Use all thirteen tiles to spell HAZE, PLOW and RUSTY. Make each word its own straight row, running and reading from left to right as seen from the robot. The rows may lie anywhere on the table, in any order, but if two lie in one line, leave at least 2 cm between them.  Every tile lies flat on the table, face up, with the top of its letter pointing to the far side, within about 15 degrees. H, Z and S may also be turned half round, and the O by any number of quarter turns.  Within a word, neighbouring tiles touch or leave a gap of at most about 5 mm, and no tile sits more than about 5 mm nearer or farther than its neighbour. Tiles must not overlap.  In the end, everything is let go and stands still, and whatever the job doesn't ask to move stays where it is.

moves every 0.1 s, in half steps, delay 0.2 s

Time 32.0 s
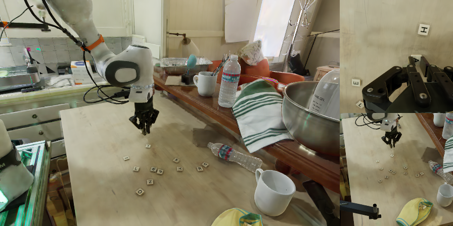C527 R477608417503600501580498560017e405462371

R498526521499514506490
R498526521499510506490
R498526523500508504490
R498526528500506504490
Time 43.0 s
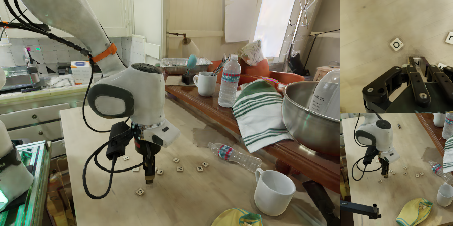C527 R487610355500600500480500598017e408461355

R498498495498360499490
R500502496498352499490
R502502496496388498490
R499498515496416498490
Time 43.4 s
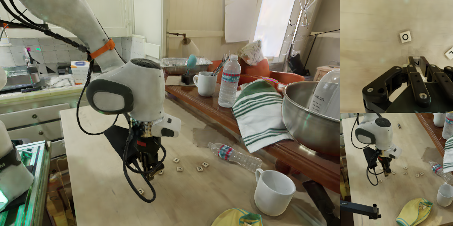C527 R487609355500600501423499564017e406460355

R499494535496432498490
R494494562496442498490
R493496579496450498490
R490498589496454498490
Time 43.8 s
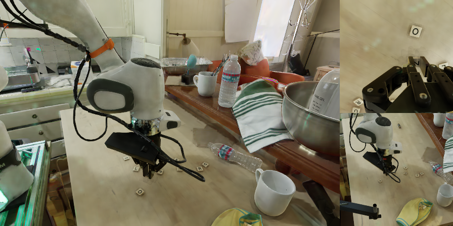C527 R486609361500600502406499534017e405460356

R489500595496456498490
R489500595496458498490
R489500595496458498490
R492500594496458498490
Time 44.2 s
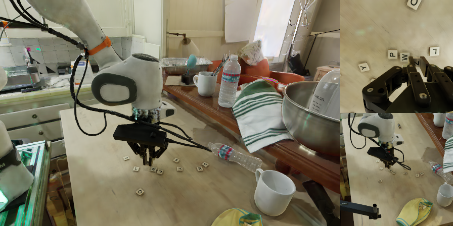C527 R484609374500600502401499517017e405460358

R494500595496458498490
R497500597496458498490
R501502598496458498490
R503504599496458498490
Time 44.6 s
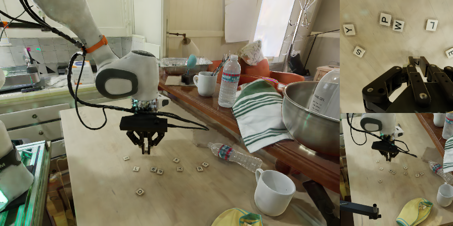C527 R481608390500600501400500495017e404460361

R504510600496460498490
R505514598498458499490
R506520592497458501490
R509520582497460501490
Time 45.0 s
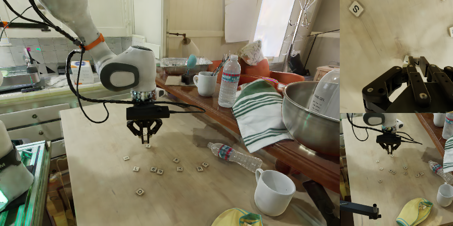C527 R479607403500600501403501476017e404461364

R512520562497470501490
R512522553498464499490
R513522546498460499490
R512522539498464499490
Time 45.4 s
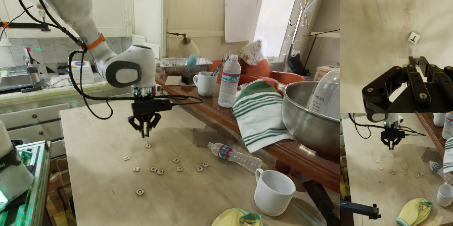C527 R478608411500600501407500462017e406462366

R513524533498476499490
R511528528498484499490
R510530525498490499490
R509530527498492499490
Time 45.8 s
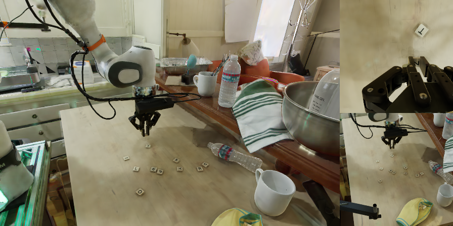C527 R477609414499600501413500451017e408463368

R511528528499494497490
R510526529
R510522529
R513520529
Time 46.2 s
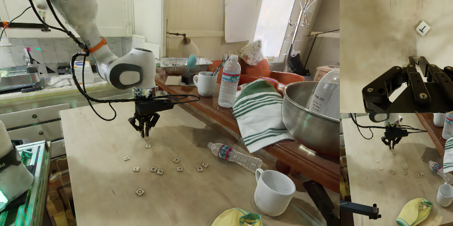C527 R476611415498600500414498449017e409464368

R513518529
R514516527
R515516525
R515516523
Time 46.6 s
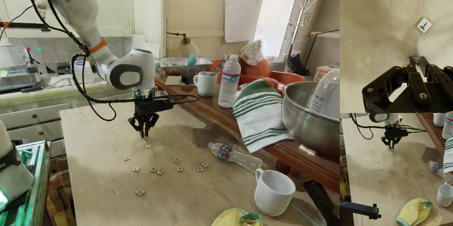C527 R476612416498600500415498448017e410464369

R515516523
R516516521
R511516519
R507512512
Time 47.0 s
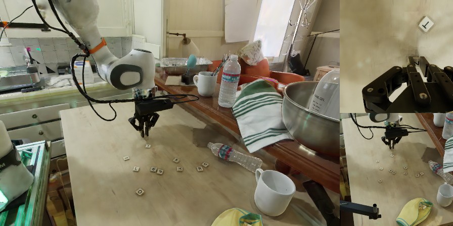C527 R477612418499600500415499448017e411465370

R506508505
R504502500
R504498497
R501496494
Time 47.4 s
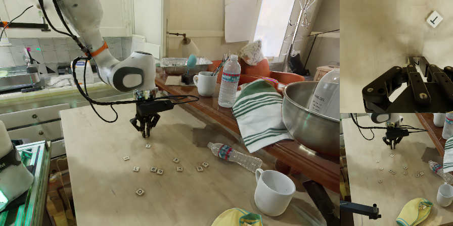C527 R478614420500600500415500448017e413466370

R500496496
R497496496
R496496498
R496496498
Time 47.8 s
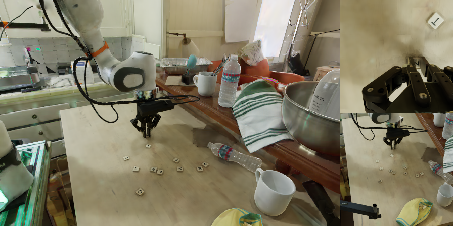C527 R478614419500600500414500448017e413466370

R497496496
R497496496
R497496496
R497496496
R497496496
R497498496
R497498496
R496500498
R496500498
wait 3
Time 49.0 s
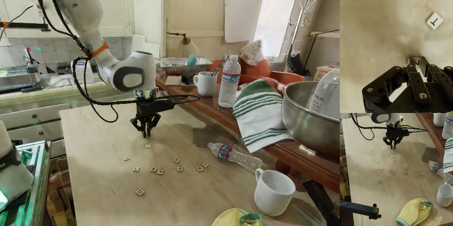C527 R478614419500600500414500448017e412465370

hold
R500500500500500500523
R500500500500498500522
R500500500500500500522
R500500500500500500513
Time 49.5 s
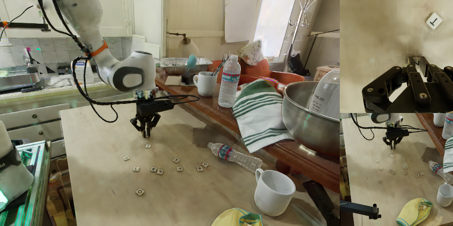C527 R478614419500600500414500448031e412465370

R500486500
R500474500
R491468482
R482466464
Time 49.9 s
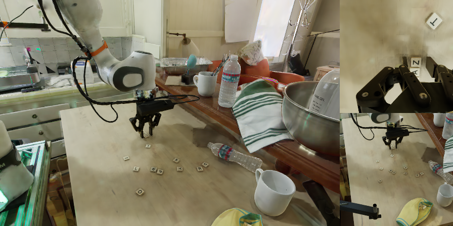C527 R478612419501600500414501448040e410464370

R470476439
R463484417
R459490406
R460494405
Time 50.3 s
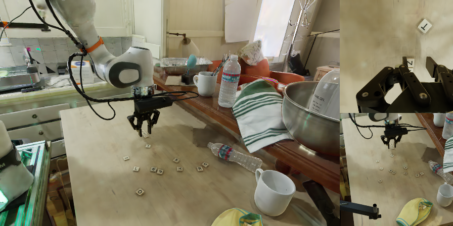C527 R475609413501600499415500448040e406462367

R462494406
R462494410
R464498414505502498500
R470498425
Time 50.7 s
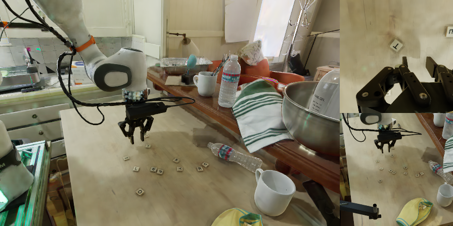C527 R468609397499600498414498448040e399459363

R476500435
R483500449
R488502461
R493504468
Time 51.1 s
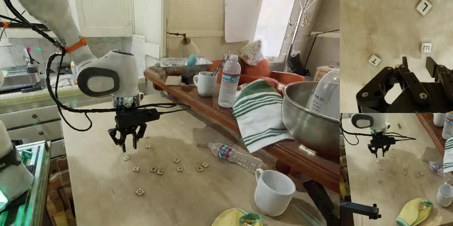C527 R464610388499600498414498449040e395457361

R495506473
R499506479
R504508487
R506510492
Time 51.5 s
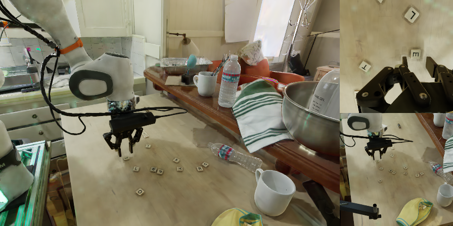C527 R462611384499600498414498449040e393457360

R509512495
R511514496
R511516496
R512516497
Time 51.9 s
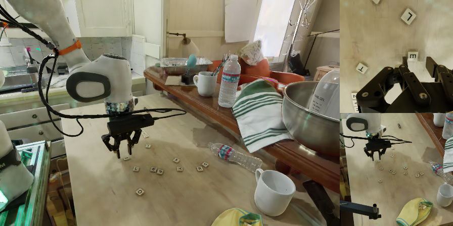C527 R461612383500600499414499449040e394457359

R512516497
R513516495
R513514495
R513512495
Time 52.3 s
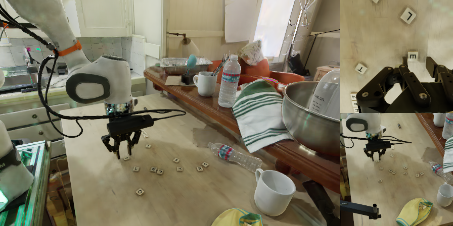C527 R461613383500600499414499449040e394457360

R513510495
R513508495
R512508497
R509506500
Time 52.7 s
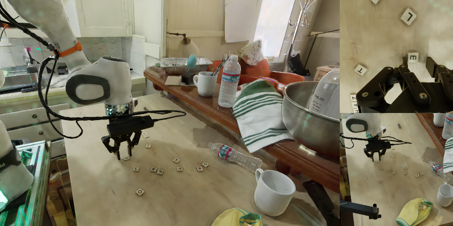C527 R462613382500600499414500449040e396457360

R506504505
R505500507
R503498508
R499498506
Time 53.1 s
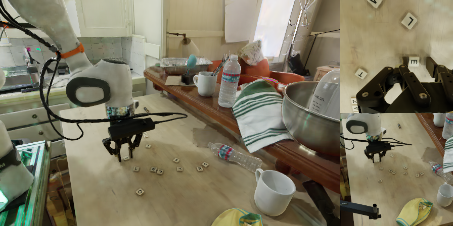C527 R463614382500600500414500449040e397458360

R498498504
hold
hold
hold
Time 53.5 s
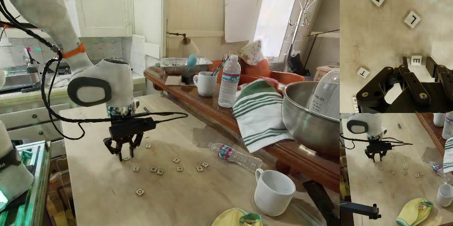C527 R463614383500600500414501449040e397458360

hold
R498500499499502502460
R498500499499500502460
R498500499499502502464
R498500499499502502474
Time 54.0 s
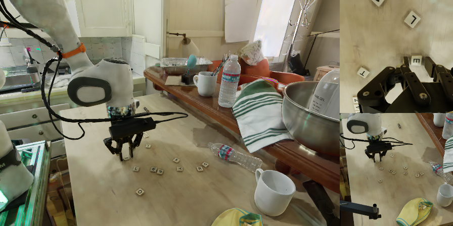C527 R463614383500600500414500449021e397458360

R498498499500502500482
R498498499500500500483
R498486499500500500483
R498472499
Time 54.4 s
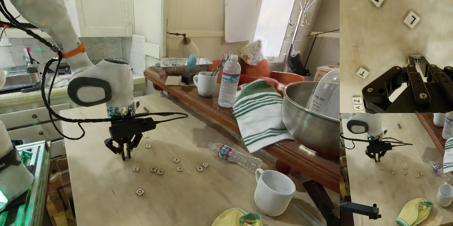C527 R463614383500600500414500449017e397458360

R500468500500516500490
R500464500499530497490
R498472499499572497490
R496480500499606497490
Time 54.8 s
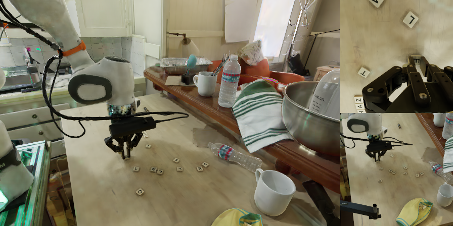C527 R463612383499600500411499454017e395457360

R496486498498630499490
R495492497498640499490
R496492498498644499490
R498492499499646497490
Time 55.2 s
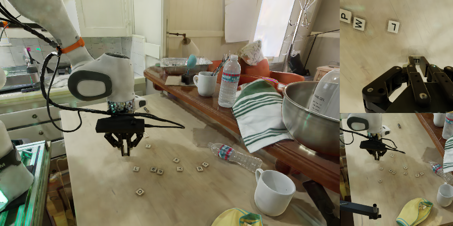C527 R463610383499600500402499520017e393457359

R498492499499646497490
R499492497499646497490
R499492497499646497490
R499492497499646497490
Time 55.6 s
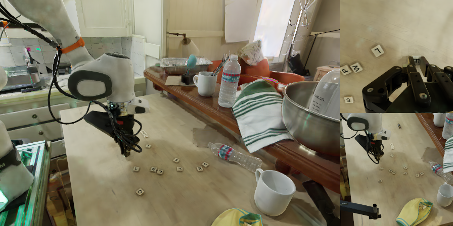C527 R463610383499600500435500576017e393457359

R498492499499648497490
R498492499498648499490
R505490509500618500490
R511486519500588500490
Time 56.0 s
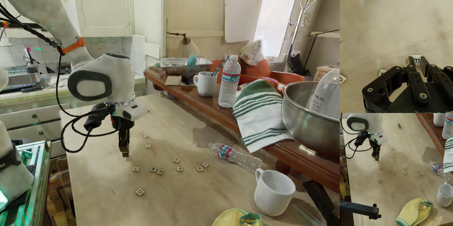C527 R463610383499600500504500600017e393457359

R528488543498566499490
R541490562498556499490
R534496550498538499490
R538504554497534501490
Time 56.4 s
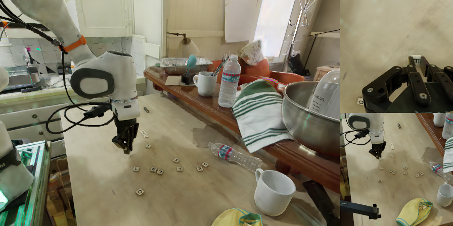C527 R466608388500600501544499590017e394457360

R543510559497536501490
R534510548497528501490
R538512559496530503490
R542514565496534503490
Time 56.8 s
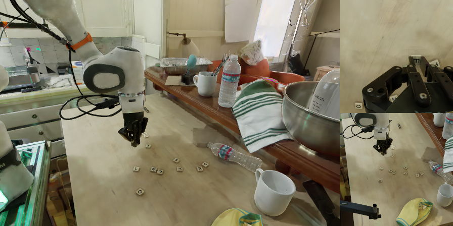C527 R473607397501600501560499580017e399459362

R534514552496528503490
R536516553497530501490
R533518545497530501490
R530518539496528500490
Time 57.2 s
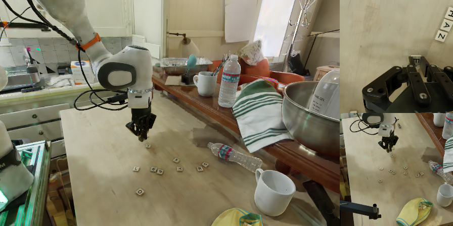C527 R477607405500600502571499571017e404460363

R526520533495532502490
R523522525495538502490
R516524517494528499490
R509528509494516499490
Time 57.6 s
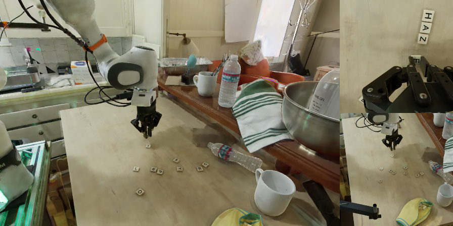C527 R481608411499600503582499558017e409462365

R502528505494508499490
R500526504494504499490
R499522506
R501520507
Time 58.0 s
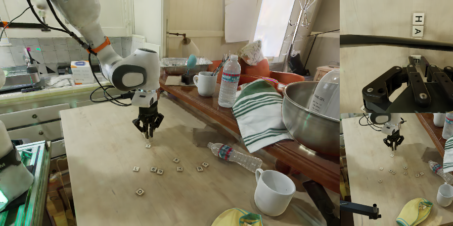C527 R481611413498600502586500552017e411464366

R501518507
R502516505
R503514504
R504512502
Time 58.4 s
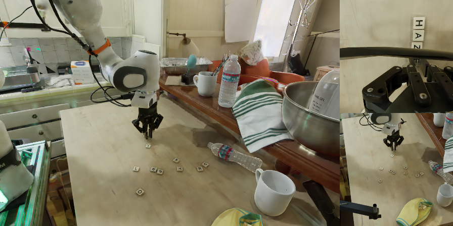C527 R480612414498600501586501551017e412465367

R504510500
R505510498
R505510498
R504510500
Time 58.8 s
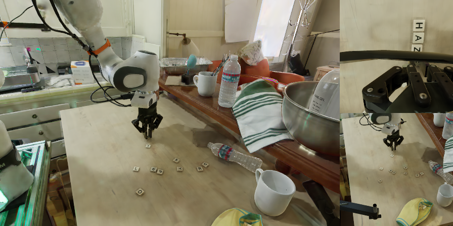C527 R480613414498600500586501551017e413465367

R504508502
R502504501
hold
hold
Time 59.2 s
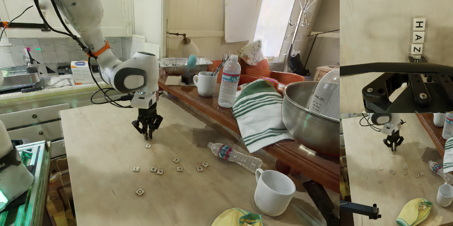C527 R480614414499600499586501551017e413465368

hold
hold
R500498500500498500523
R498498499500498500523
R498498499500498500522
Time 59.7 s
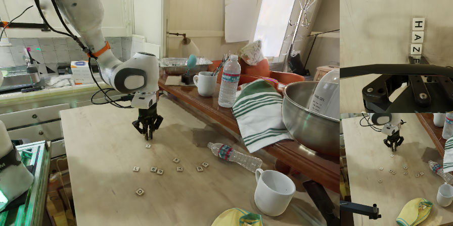C527 R481614414500600499586501551017e413465368

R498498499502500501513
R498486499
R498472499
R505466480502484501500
